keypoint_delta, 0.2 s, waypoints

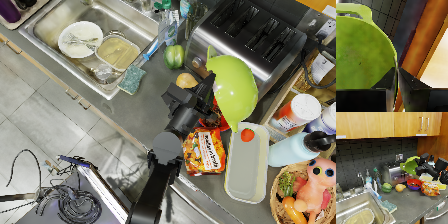R 96 450 249, 55 -35 75, -47 -88 -7, 3. Camera 742, -2 94 35, 100 2 0

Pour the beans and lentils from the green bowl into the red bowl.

R511485501500511501507517502
